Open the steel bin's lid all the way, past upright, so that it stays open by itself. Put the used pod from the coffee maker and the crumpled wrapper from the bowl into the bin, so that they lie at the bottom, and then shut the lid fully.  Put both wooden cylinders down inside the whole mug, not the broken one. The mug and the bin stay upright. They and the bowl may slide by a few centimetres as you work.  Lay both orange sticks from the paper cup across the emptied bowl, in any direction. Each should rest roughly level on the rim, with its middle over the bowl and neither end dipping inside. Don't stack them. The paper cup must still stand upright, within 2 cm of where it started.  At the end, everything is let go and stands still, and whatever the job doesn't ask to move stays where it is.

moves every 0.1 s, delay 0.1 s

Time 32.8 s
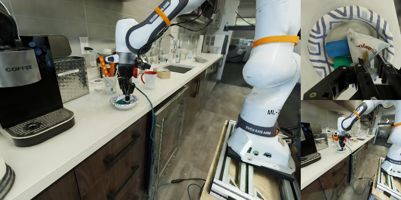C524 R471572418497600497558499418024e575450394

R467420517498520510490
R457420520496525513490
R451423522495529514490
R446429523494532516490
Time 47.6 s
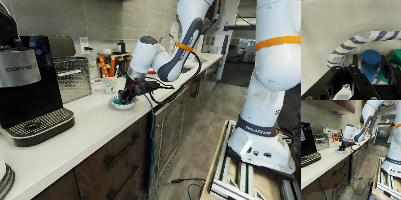C524 R471585426469591528434500425040e570450390

hold
R501498500
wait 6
R501499500500501500460
R501499500500501500460
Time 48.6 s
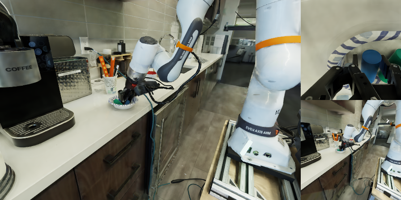C524 R471585426469591528434500425036e570450391

R501499500500501500464
R501499500500501500471
R501499500500500500471
R501499500500500500471
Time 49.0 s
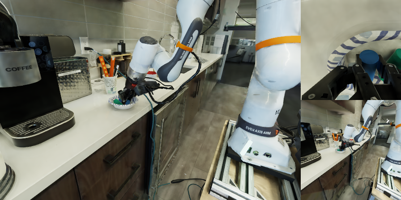C524 R471585426469591528433500426029e571450390

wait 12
R501485499
R502471499
R505457502500500499490
R510448505500500497490
R517444515498501494490
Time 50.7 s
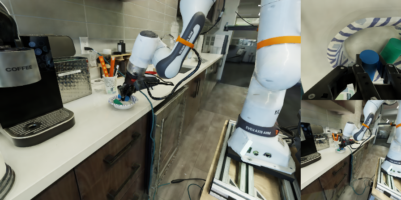C524 R470576426468591527432498426029e576447387

R523443522496501492490
R529441533492501490490
R531439541490502488490
R530442549488502487490
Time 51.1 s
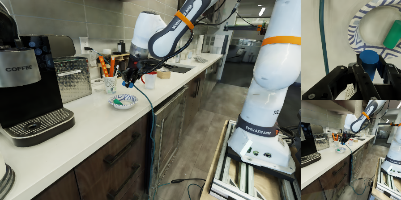C524 R478559435477595522430499429029e586443380

R527447555487502488490
R525460562486502488490
R524472567486502488490
R522486574485502488490
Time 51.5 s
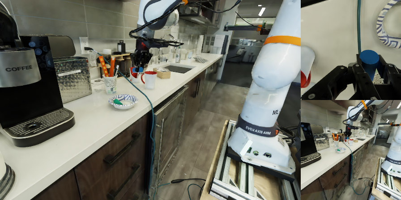C524 R490543452489599512427500432029e590442381

R520498579485502488490
R518507584485502488490
R517512587485503488490
R513513581486503490490
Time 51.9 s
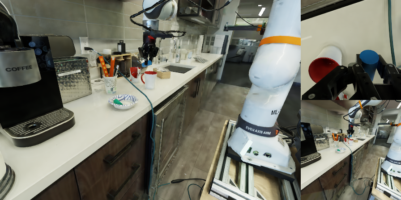C524 R501541473502600500424501435029e584446392

R511513576487502491490
R505512561489501493490
R501510548491501494490
R494508531494500496490
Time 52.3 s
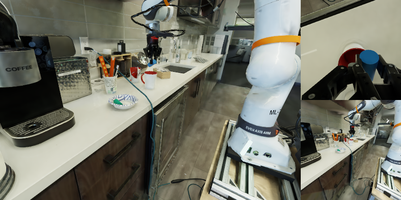C524 R507543491509599490422501437029e577453405

R491506519496500498490
R491505511497499499490
R493505508
R494505506
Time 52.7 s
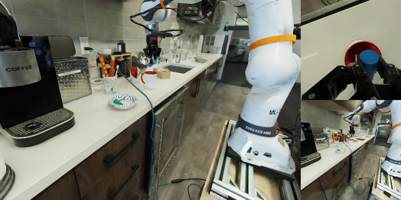C524 R507543495511599488422501437029e574457410

R494506506
R495506506
R496504506
R498501504
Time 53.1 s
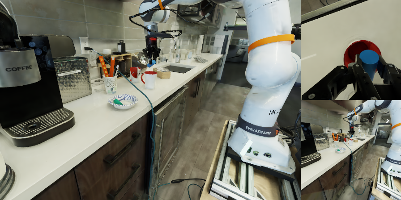C524 R505545496511598486422500437029e572459412

R499498502
R500497499
R500497498
R501499498
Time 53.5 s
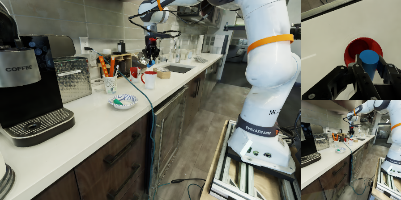C524 R505544496511598486423500437029e571460413

R502499498
R502500498
R502500498
R502500498
R502500498
R502500498
R502509496
R503518494
R502525495
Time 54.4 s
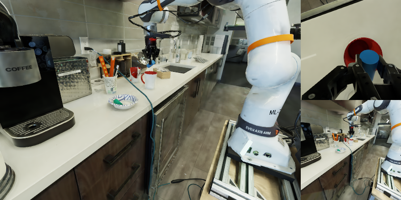C524 R505546496512598485423500437029e571460413

R500529498
R498530500
R497530502
R496530503
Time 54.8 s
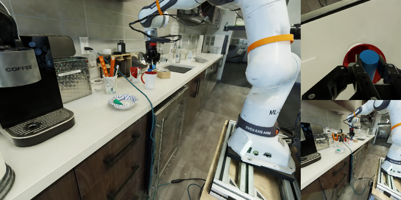C524 R507553494513598484423500437029e571460413

R495531504
R495532505
R494533505
R494532506
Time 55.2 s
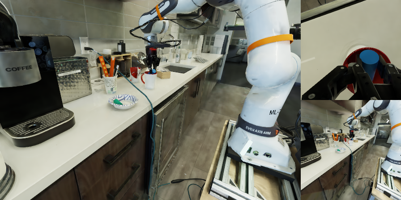C524 R507561494513598485423500437029e571461414

R494531505
R495523505
R495515505
R495509505
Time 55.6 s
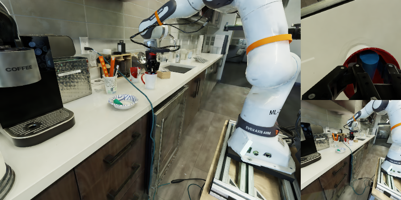C524 R507567494513598485423500437029e570462415

R495506505
R495505505
R495505505
R495505504
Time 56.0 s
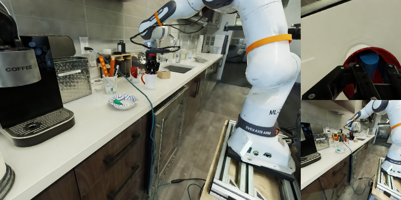C524 R506567494512598485423500437029e570463415

R496504503
R497503501
R498501500
hold
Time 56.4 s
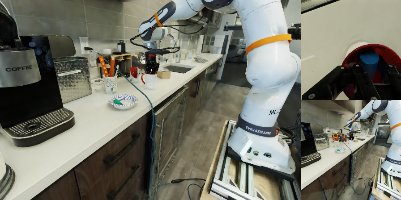C524 R506569495511598486423500437029e569463415

hold
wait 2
R500499500500501500514
R500499500500501500511
R500498500500500500511
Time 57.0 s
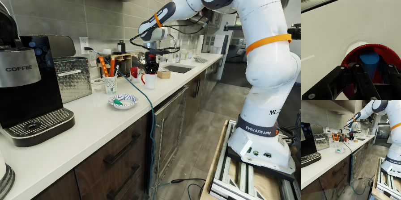C524 R506569495511598486422500437036e569463415

hold
R500483500
R500467500
R500451497
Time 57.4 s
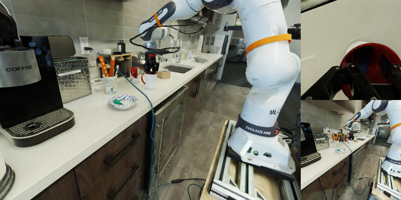C524 R505567496510599487422500437040e570462415

R501441492
R493447474499501500500
R486458457499501502500
R476474435498501503500
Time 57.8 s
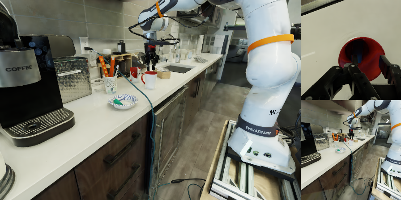C524 R501551493508599489422499437040e572458410

R473485419498501504500
R472493412498502504500
R472496412500502506500
R474502415500502507500
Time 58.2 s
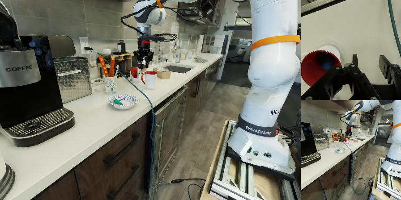C524 R489548470504599486422494438040e574452401

R475507418500503507500
R476516422501503507500
R475524426501503507500
R474535430501503508500
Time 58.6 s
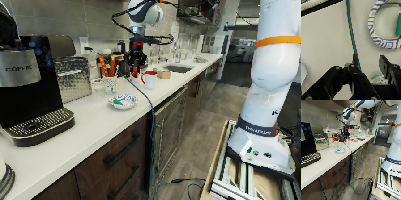C524 R478551446496599487421489440040e576448393

R474543433500503508500
R477544441500503508500
R479542448500502507500
R483534461500502506500
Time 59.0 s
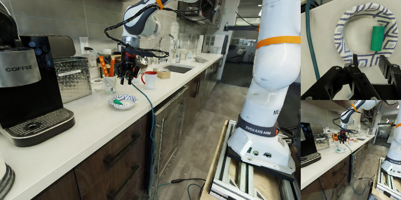C524 R469563427487598487421482441040e575448389

R487527472500502504500
R492516485
R496508493
R498503498
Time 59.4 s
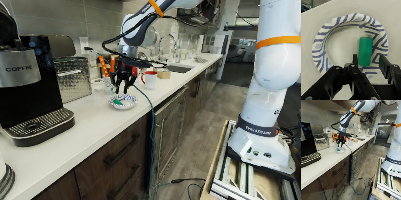C524 R466570420484598488421480442040e573449388

hold
hold
hold
hold
hold
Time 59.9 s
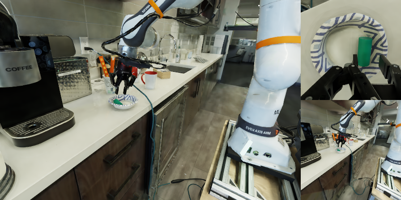C524 R465570420484598488420480443040e573449388

hold
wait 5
R496512500500502500500
R492524499500505500500
R491530499500506500500
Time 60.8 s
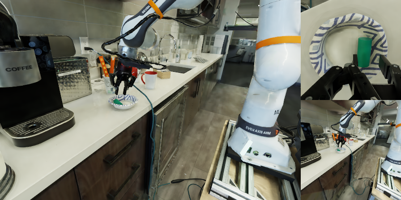C524 R465572419483598488420479444040e571450389

R492531499500506500500
R494527500501504499500
R496522502
R497519502
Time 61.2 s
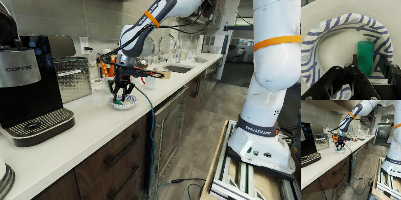C524 R463581418482598488418478447040e567452391

R498518503
R498512504
R499507505
R499502505
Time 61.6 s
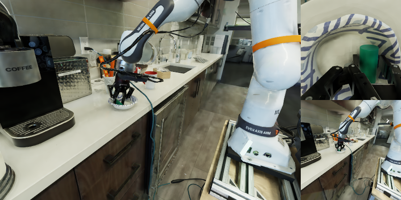C524 R462585417482598488418478448040e565454393

R499500505
R499499505
R499499504
R499499504
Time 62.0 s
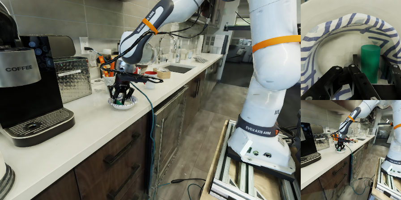C524 R462585418482598488417479448040e564454393

R499499503
R499499502
hold
hold
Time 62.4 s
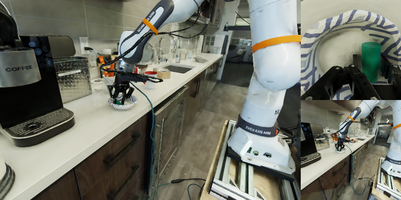C524 R462585419483598490417480448040e564454393

hold
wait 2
R501501499499500500460
R501500499499500500460
R501500499499500500464
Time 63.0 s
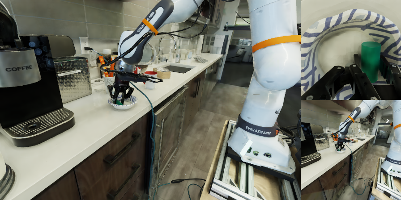C524 R462585419483598490417480448029e564454393

R501500499499500500471
R501500499499500500471
R501500499499500500471
hold
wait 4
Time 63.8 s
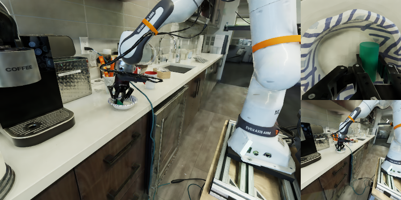C524 R462585419483598489417480448029e564454393

hold
hold
hold
R501485499
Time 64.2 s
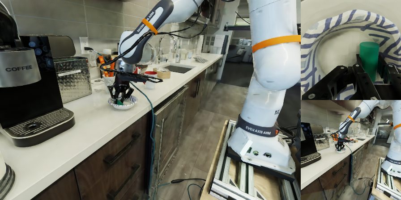C524 R462585419483598489417480448029e565454393

R502470499
R504456503
R507444506501499500490
R517439522502498499490
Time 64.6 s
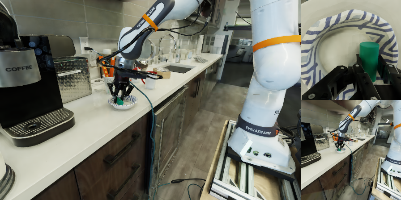C524 R462578419484598488417480448029e568452391

R526438535503498498490
R534441551504498497490
R539444562505497497490
R541451568506497496490
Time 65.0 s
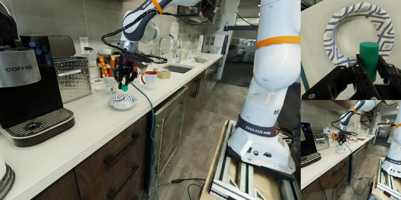C524 R470561431486598488418482446029e575448389

R541457571506496495490
R541467574506496495490
R540475576506496495490
R539485579507496494490
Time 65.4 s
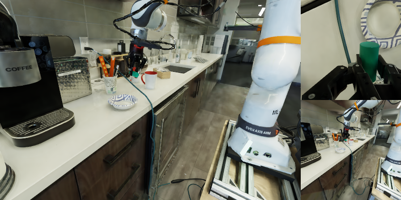C524 R482550452490599491419487443029e580446391

R539492582507496494490
R536500584506496494490
R535505586506496494490
R531507582505497494490
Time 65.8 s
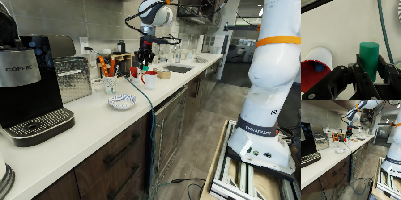C524 R495548475494600495421492440029e580448396

R528507576505497494490
R520505561505497494490
R514503548505497495490
R506501531504498496490
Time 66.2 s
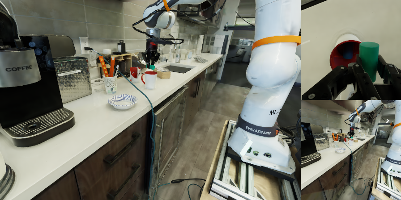C524 R503550493498600497422496438029e578452404

R502499520504499497490
R500498513503499497490
R501498510503499497490
R502498509503499497490
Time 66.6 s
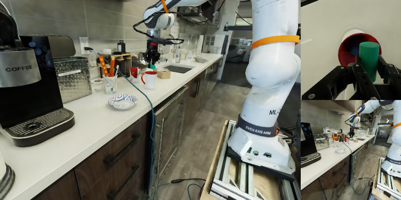C524 R503550495498600497422496437029e577453406

R502499509504500497490
R501499507503500498490
R500500505
R499500503
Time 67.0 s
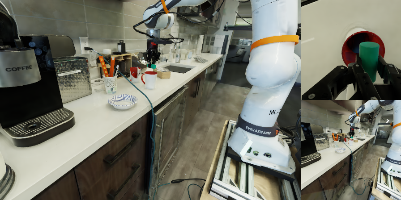C524 R504550497500600499423499436029e577454406

R499500501
R498500500
hold
hold
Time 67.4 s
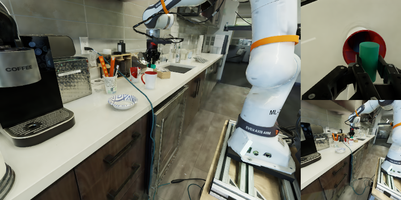C524 R503550497501600500423500437029e576454407

hold
hold
R501511500
R501521499
R501529499
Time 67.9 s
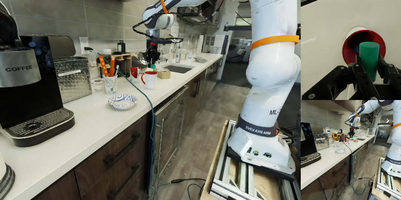C524 R503551497501600499422500437029e576454407

R501534498
R501535498
R502533498
R502530498
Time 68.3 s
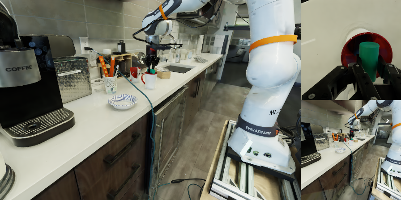C524 R503561498501600499422500437029e574456409

R502528497
R502519497
R502511497
R502504497
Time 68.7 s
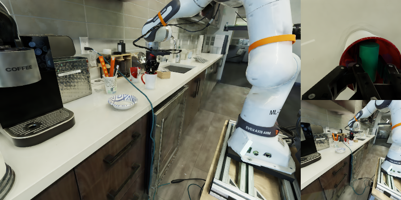C524 R503568498501600499422500437029e573458411

R501501498
R502500497
R502499497
R502498496
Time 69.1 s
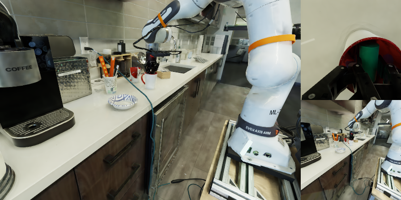C524 R503569498501600500422500437029e573458411

R502497497
R502497497
R501498498
hold
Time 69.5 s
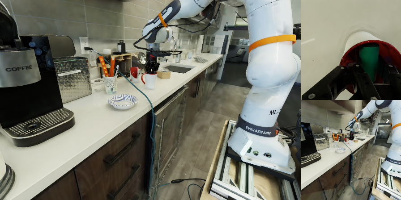C524 R504568497500600500422500437029e573457410

hold
hold
hold
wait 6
R499500501500500500514
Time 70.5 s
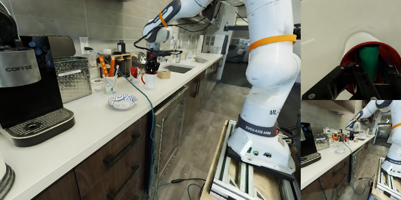C524 R504568497500600500422500437029e574457410

R499500501500500500511
R499500501500500500511
hold
R499484501
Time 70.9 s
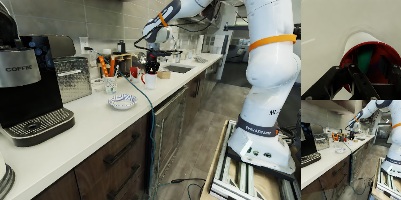C524 R504568497500600500422500437040e574457409

R499468501
R497451500501500501500
R496440496502500501500
R478444485509500505500
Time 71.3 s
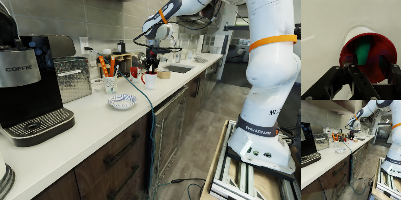C524 R502558499498600503423500437040e575455407

R461453476516499508500
R441467465524499512500
R430478457529498515500
R427485453530498517500
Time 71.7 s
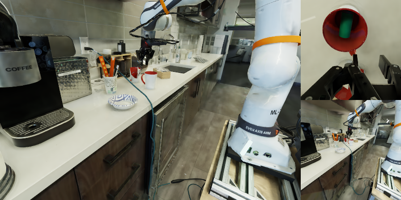C524 R484545494486596525423506436040e577451400

R429487453529498518500
R436487458525499517500
R441487464523499516500
R445486471521500515500
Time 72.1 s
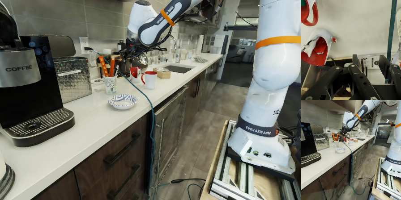C524 R461541479469581551424512435040e575449393

R443486476520500515500
R440487480519500514500
R436487483520500514500
R443488490517501512500
